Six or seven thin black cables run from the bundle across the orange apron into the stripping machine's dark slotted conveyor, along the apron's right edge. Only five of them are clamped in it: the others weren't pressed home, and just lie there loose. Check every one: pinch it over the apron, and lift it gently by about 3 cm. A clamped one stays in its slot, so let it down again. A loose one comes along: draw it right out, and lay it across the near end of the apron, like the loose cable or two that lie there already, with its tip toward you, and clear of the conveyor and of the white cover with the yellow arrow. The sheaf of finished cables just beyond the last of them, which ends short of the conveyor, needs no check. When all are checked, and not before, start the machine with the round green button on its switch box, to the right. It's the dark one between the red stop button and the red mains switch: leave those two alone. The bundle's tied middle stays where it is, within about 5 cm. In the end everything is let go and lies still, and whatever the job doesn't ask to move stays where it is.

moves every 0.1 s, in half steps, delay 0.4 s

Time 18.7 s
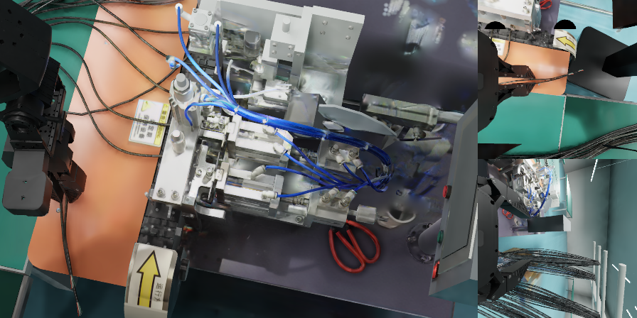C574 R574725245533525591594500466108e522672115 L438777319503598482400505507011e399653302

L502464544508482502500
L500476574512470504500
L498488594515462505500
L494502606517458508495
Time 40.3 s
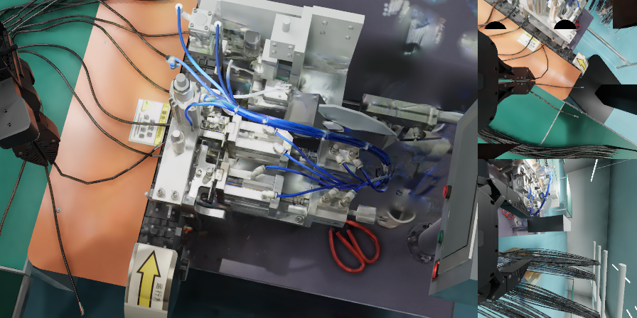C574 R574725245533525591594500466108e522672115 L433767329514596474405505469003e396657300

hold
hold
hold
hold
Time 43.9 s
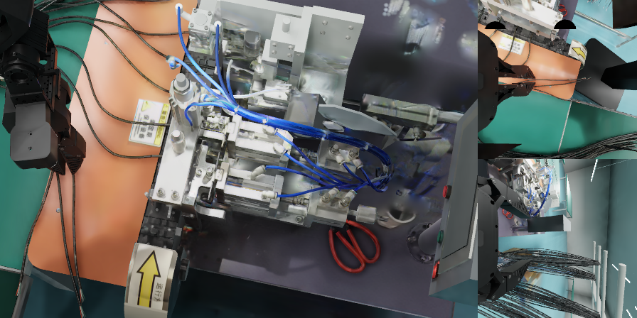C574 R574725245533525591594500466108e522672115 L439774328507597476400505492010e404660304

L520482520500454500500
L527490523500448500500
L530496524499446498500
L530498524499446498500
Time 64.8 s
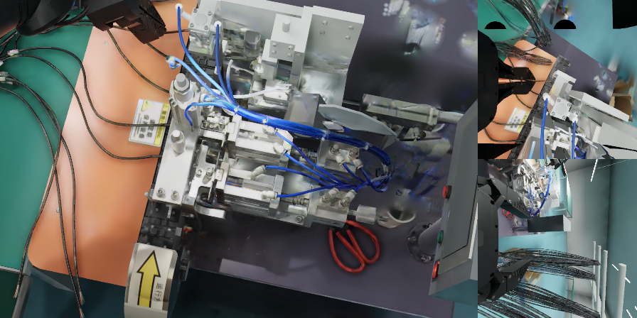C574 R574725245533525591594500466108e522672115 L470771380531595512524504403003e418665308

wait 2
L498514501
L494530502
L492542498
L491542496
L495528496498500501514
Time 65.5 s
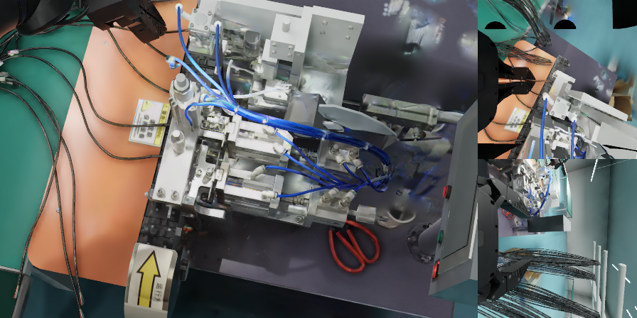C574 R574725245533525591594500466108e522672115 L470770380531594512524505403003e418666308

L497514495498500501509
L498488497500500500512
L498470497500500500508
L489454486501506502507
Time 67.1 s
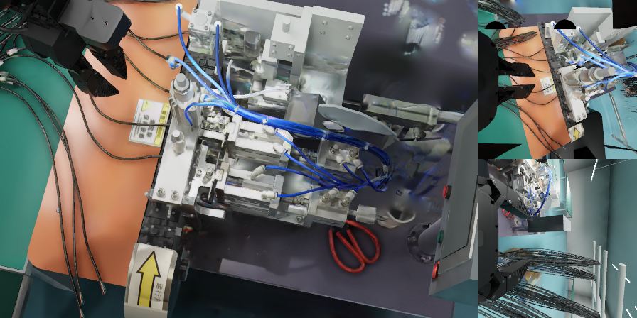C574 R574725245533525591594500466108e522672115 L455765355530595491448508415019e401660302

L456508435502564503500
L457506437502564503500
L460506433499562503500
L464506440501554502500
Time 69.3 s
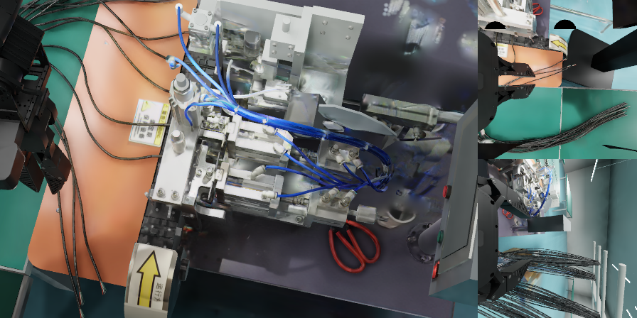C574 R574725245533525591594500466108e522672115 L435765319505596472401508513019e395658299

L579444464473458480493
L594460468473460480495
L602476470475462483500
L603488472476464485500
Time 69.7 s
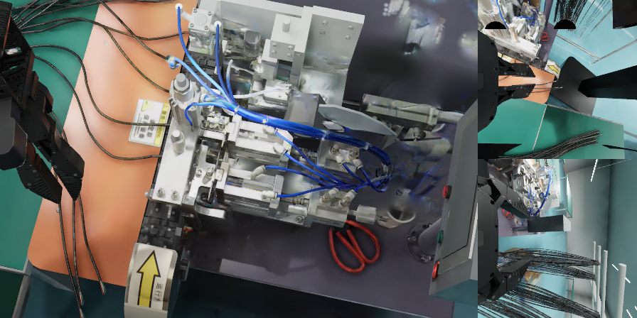C574 R574725245533525591594500466108e522672115 L446750312527587459404521481017e390657294

L607496474476468485500
L608504476476470485500
L607508479477470486500
L605514478478472488500
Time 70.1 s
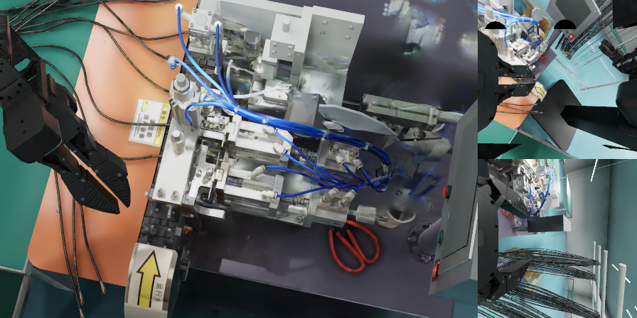C574 R574725245533525591594500466108e522672115 L466742307552574456418527449011e386657291

L606514480480472487500
L606516480480472487500
L606514480480472487500
L609512480480472487500
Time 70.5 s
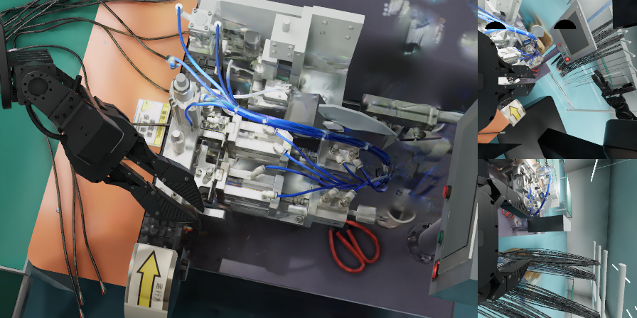C574 R574725245533525591594500466108e522672115 L490742304570560461437526427011e391659295

L608514483479472485495
L607514481479474485495
L606514484480472487500
L606512484480472487500
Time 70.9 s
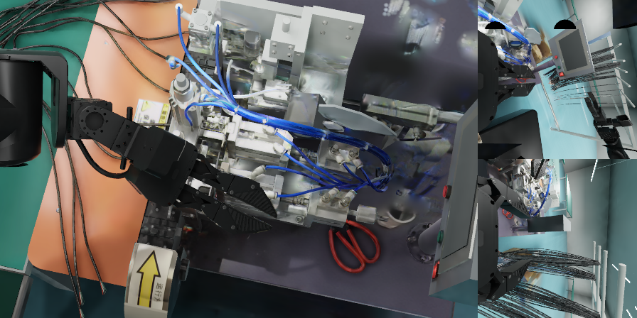C574 R574725245533525591594500466108e522672115 L512744302584547471458520412011e400665300

L592512484482476487496
L580510487486480490500
L559508493488484493500
L543504494491490494500
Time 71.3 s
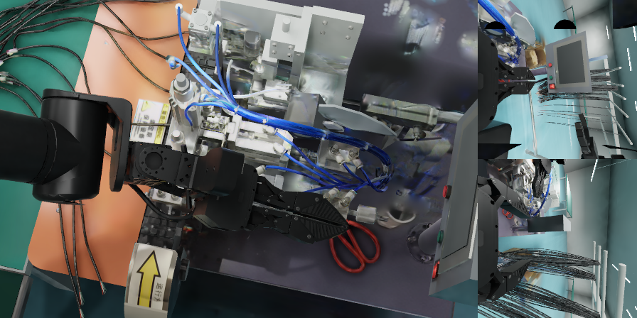C574 R574725245533525591594500466108e522672115 L535746300593534484480510403003e412674304

L522502500495494496500
L507500500
hold
hold
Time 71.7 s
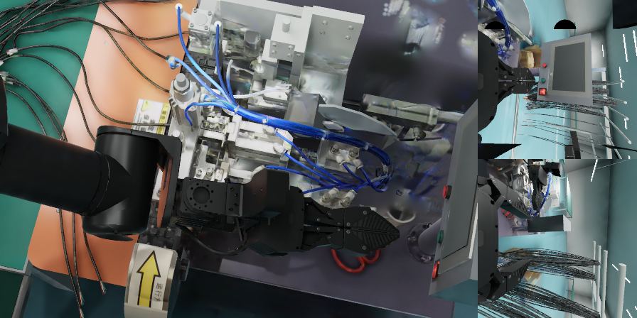C574 R574725245533525591594500466108e522672115 L550748297596527494493501400000e422683303

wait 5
L522502500
L540504500
L544504498
L539506501
L526506500
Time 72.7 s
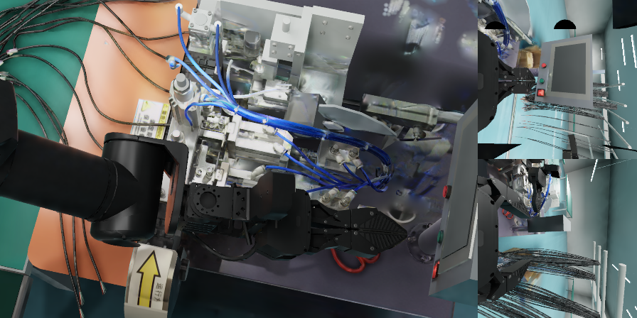C574 R574725245533525591594500466108e522672115 L552748298597525495495500400000e425685303

L516502499
L509504499
L508502497
L508500497
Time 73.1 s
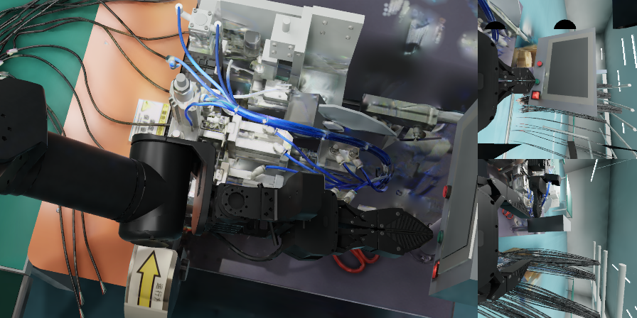C574 R574725245533525591594500466108e522672115 L560749297597525495495500400000e431687303

L506500498
L505500497
L505498497
L507498496
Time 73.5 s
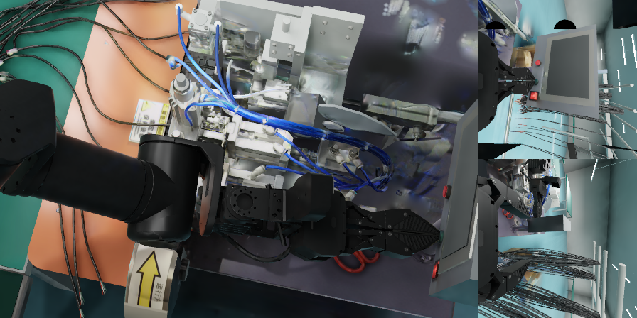C574 R574725245533525591594500466108e522672115 L562749297597525495495500400000e433687303

L505498497
L504496495
L506496494
L506496494
L506496494
L506496494
L506496494
L506496494
L506496494
L506496494
L491494496
L476490496
L452488502500502500520
L437490505501502502520
L438492507501500502537
L447490503500500500527
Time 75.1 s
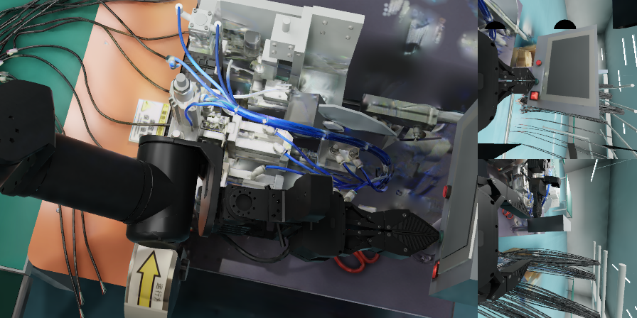C574 R574725245533525591594500466108e522672115 L561749297597525496496500400000e431687303

L471494499500500500517
L490500499500502500506
hold
hold
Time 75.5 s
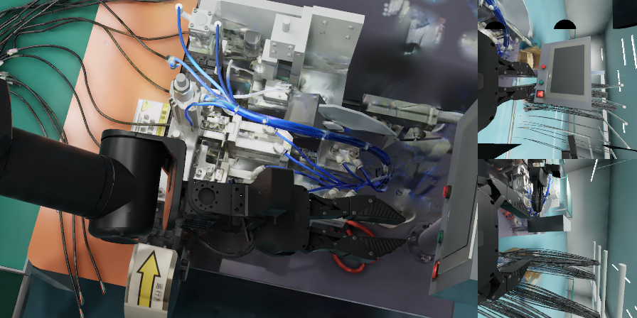C574 R574725245533525591594500466108e522672115 L550747299597526496495500400028e422683303

hold
hold
hold
hold
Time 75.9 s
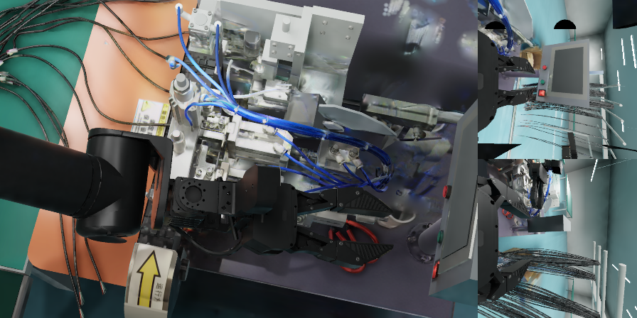C574 R574725245533525591594500466108e522672115 L547746299597525495495500400039e420683303

hold
hold
hold
hold
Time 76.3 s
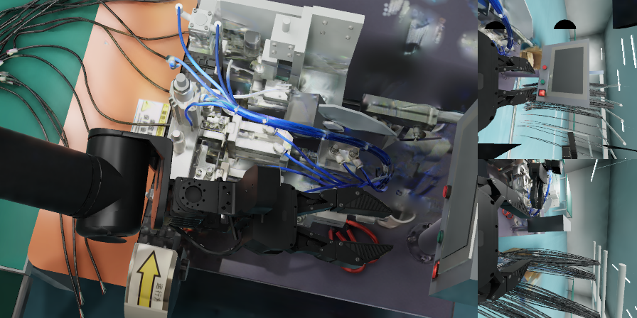C574 R574725245533525591594500466108e522672115 L547747299597525495495500400039e420683303

hold
hold
hold
hold
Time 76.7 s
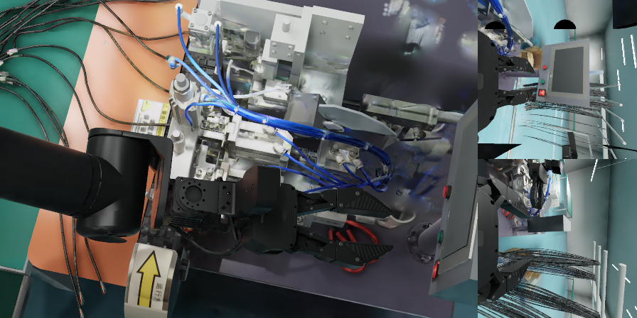C574 R574725245533525591594500466108e522672115 L547747299597525495495500400039e420683303

done
